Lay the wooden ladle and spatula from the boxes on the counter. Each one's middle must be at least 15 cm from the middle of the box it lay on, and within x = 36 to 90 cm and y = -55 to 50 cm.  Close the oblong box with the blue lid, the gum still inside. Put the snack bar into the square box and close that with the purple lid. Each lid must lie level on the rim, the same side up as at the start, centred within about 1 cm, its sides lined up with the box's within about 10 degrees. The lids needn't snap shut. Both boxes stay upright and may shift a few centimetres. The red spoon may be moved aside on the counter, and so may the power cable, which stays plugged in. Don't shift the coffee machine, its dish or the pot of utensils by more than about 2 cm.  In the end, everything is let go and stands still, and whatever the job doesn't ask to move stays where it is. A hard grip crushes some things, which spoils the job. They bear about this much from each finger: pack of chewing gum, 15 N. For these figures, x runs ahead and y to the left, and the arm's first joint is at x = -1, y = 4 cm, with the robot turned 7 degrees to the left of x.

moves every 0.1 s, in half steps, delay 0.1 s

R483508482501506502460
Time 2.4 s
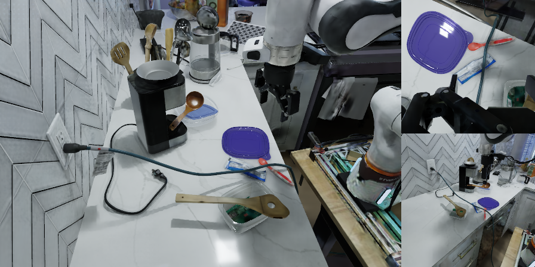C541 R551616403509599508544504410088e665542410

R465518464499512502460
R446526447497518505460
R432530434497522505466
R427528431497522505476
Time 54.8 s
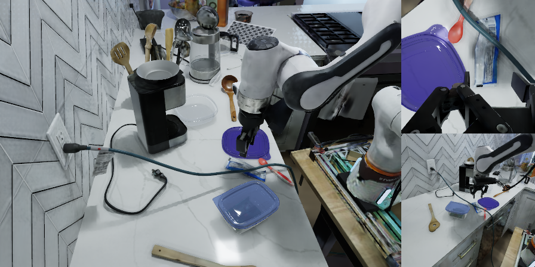C541 R537651403501600502451503413059e648541407

R498498515495494504500
R496496509497496503500
R495494504
R492492500
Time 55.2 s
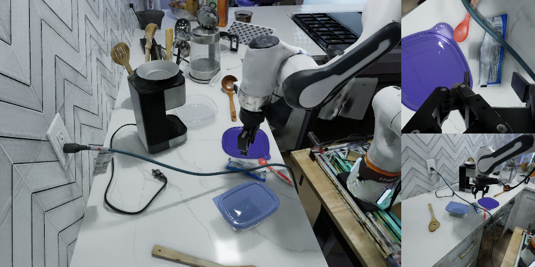C541 R538652405501600501453501412059e649541407

R489492499
R489492499
R492494500
R492494500
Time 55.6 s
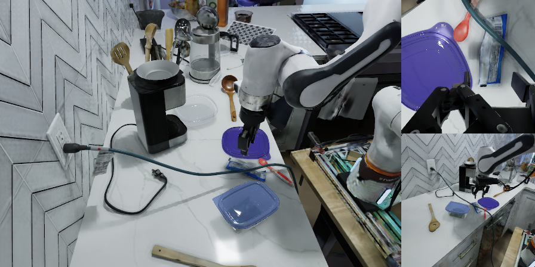C541 R538652405500600501454501411059e650541408

R494494500
R493496498
R495498497
hold
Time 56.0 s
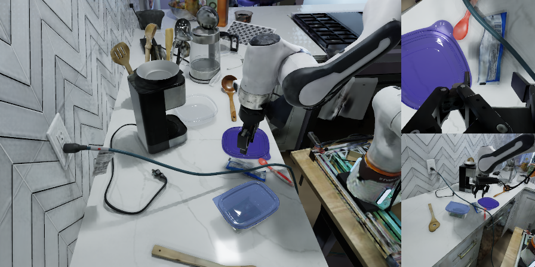C541 R537651406499600500454500411059e650541408

hold
hold
hold
hold
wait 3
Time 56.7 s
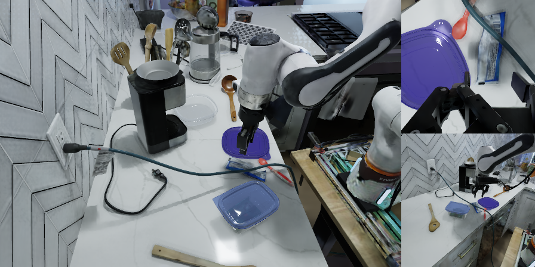C541 R537651405500600500454500411059e650541408

hold
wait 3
R502526499
R502554499
R504580499
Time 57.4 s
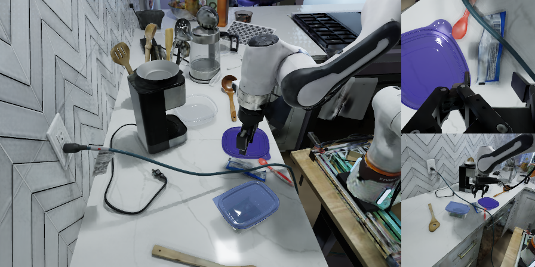C541 R537652405500600500454500411059e648542407

R501598498
R504596491
R505586482
R508568475
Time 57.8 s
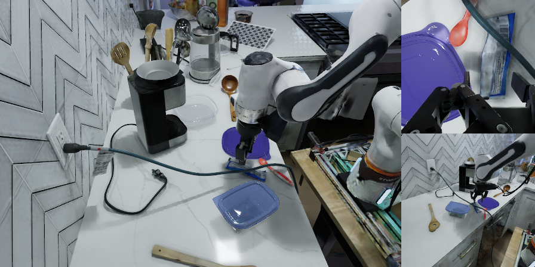C541 R538664405503600500454502411059e642542407

R508554469500500506500
R506534476500502506500
R504518484500502506500
R502508491500502506500
